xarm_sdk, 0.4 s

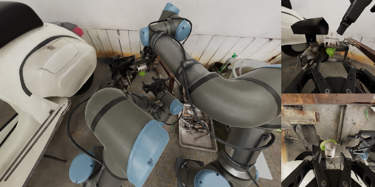R 643 55 469, -21 39 -90, -88 -47 0, 70. L 548 29 374, 79 56 -26, 59 -81 4, 80. Camera 101 -3 953, 49 11 -86, 13 -99 -5
right.set_servo_cartesian([642.6, 54.6, 469.4, 179.9, 26.2, -61.8])
right.set_gripper_position(675)
left.set_servo_cartesian([548.1, 28.9, 374.4, 170.3, -74.9, 45.6])
left.set_gripper_position(781)

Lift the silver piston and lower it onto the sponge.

finish()
